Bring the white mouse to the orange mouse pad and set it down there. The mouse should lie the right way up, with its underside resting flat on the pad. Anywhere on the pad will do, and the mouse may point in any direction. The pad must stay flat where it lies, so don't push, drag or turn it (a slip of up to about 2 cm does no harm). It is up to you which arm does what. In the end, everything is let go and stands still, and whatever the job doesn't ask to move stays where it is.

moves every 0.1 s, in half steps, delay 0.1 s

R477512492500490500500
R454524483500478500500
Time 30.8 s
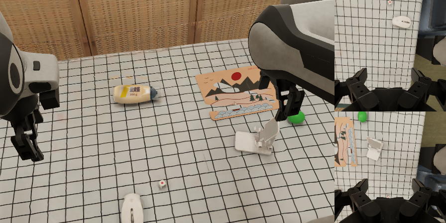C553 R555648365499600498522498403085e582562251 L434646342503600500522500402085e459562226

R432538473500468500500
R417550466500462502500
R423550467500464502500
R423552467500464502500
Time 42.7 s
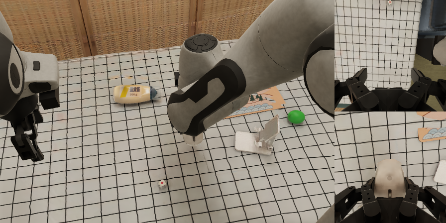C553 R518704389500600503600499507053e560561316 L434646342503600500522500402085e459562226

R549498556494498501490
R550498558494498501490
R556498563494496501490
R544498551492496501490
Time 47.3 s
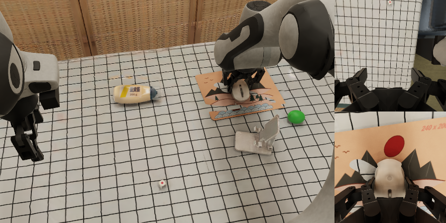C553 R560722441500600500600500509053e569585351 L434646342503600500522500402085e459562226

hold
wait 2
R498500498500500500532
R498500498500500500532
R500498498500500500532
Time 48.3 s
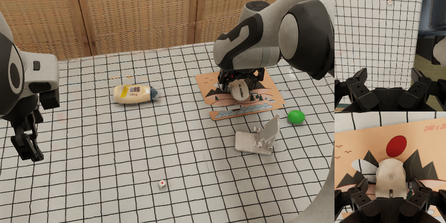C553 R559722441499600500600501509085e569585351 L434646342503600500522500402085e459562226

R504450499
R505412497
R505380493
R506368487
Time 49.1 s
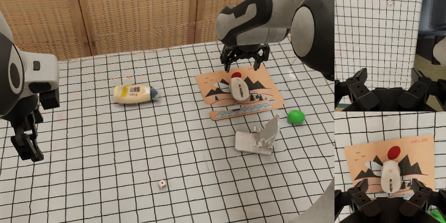C553 R559700444499600502600501509085e570577343 L434646342503600500522500402085e459562226

R507494471494500499500
R507496473494500499500
R507494475
R506492479
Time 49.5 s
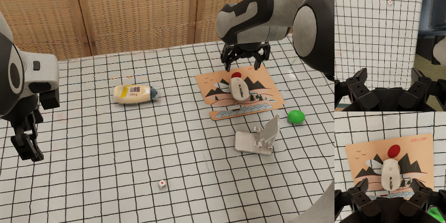C553 R559701443499600501600501509085e570576342 L434646342503600500522500402085e459562226

R505490485
R502490490
R501492494
R500496498
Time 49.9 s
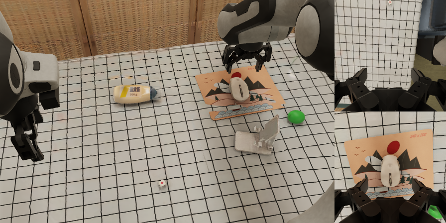C553 R559700441499600499600501508085e570575341 L434646342503600500522500402085e459562226

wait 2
R502504502
R502504502
R501502504
R501502504
R501502504
R501502504
R501502504
R501502504
R501502504
R501502504
R501502504
R501502504
R501502504
R499502504
R499502504
R499502504
R499502504
R499502504
hold
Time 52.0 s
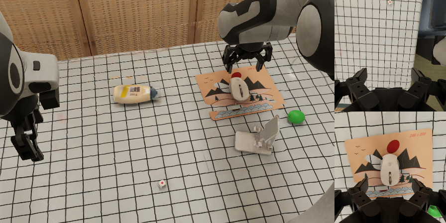C553 R560699441500600499600500509085e570574340 L434646342503600500522500402085e459562226

hold
hold
hold
hold
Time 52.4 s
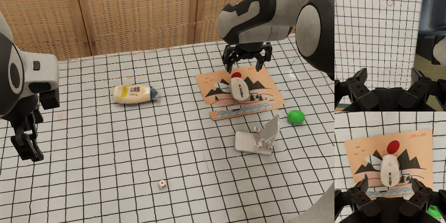C553 R560700441500600499600500509085e570575341 L434646342503600500522500402085e459562226

done
